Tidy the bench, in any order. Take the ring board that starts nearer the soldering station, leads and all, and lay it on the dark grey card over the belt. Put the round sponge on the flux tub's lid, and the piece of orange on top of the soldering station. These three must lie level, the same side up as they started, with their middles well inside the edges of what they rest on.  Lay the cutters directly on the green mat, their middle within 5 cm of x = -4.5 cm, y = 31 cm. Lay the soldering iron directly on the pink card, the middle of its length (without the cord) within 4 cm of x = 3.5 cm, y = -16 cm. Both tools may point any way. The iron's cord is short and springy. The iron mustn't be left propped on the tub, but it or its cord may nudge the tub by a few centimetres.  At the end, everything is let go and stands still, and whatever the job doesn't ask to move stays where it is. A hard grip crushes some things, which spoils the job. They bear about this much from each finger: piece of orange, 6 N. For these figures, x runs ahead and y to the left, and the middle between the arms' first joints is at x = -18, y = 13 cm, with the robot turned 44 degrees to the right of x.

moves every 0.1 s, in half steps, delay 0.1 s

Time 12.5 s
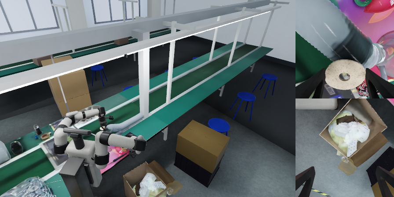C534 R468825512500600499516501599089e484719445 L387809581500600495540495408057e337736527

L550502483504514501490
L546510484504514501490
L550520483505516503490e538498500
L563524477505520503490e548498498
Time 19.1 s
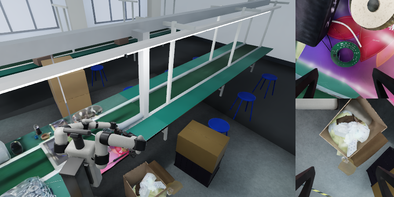C534 R468825512500600499516501599089e484719445 L420846577503600502476503403078e363751525

L496510503
L492510501
L496504503
hold
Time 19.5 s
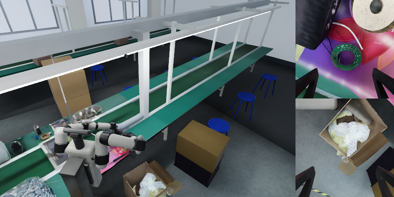C534 R468825512500600499516501599089e484719445 L420847577504600502476503403078e362753525

L499498504
L501496504
L501496504
hold
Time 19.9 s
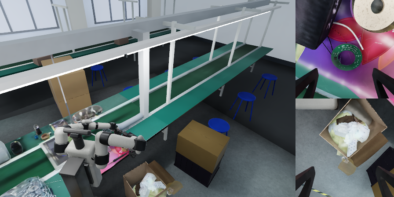C534 R468825512500600499516501599089e484719445 L420847577504600502477503403078e362753525

hold
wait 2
L500518498502500500500
L498536498
L497550494502500500500
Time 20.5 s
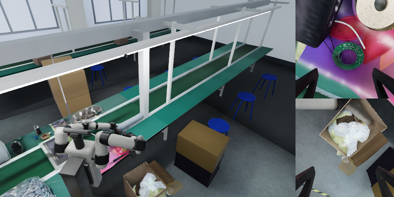C534 R468825512500600499516501599089e484719445 L419849578504600503477504403078e362754525

L505548493504500497500
L509540492
L507536495
L506528499
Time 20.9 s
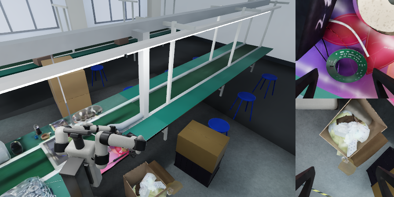C534 R468825512500600499516501599089e484719445 L418858578504600504477505403078e364759524

L506520497
L510512496
L506508499
L504504499500500500495
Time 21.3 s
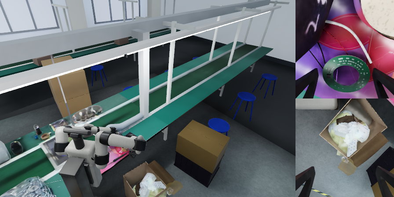C534 R468825512500600499516501599089e484719445 L418862577505600504477505403078e367761523

L504502499500500500495
L506500497500500500492
L506500497500500500492
L504500497500500500492
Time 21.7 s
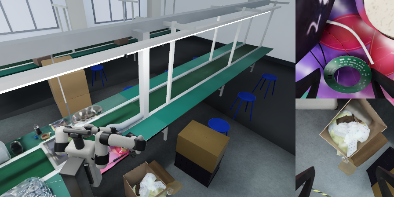C534 R468825512500600499516501599089e484719445 L418862578504600504478505403069e367761522

L502502498500500500492
L500502498500500500492
L500500500500500500492
L498500500500500500492
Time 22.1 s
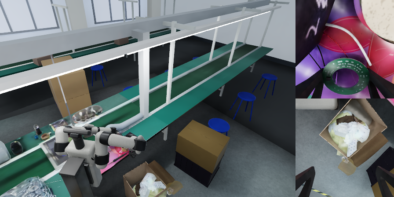C534 R468825512500600499516501599089e484719445 L419862577505600504477505403059e367761522

L500500500500500500495
L500500500500500500495
L500490500500500500506
L498482500
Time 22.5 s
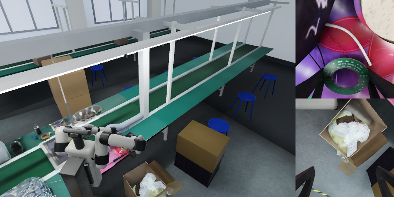C534 R468825512500600499516501599089e484719445 L419862577505600504477505403059e367761522

L500466500
L495450507
L495464509
L495488505
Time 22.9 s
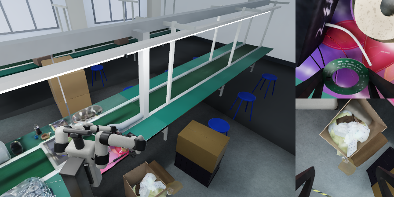C534 R468825512500600499516501599089e484719445 L420855577506600504477506403059e364758524

L494500499
L493502497
L493502497
L495502497
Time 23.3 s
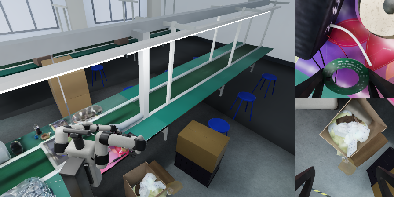C534 R468825512500600499516501599089e484719445 L420854578505600505477506403059e364757524

hold
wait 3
L496476490500498500500
L493450483500496500500
L487414482504492499500
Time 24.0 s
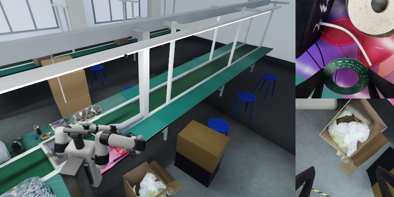C534 R468825512500600499516501599089e484719445 L419853574505600502479503402059e361755525

L479392485508490499500
L468390481506488499500
L459394483506486501500
L451396484506484499500
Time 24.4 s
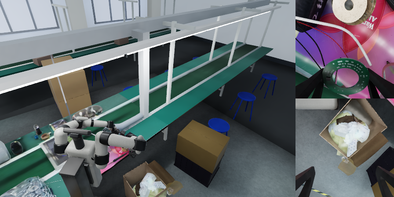C534 R468825512500600499516501599089e484719445 L415833566504600502486503401059e349744527

L449394486508482497500
L435404487506478499500e419462489
L425414486506478499500
L426436492506480497500
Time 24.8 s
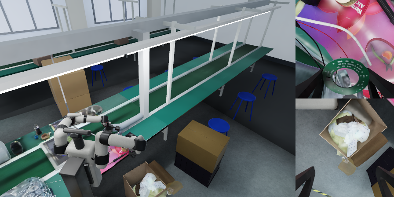C534 R468825512500600499516501599089e484719445 L404814560504600504499504400059e335735526

L430454496506482499500
L437460499506482499500
L462474500506490497500e467474483
L457484499504488499500e466470479
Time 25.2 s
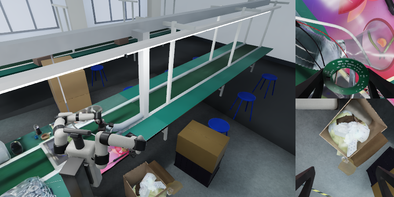C534 R468825512500600499516501599089e484719445 L391805558505600507511506401059e322732522

L439478500506484501500
L429470500508482499500
L452480504506488499500
L451492498504488499500e468468469
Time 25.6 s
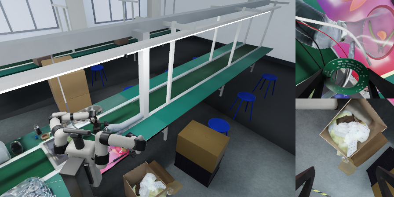C534 R468825512500600499516501599089e484719445 L380801556504599509520508402059e313727517

L444492493506486497500e463460460
L423486499508480499500
L451484508508488501500
L455492496506488499500
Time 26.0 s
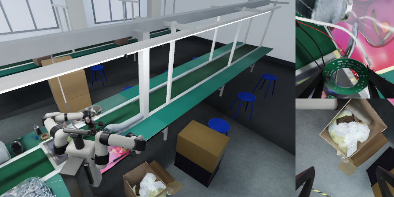C534 R468825512500600499516501599089e484719445 L368800554504599510531508405059e305723510

L445496489506486499500e468472455
L423500487506480499500e462468442
L449494501508486501500
L455492498508488501500
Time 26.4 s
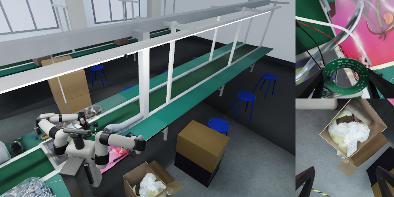C534 R468825512500600499516501599089e484719445 L356801550503599512540509409059e299719501

L449504484506486499500
L428508480506480499500
L450502492506486499500
L456506489506488499500
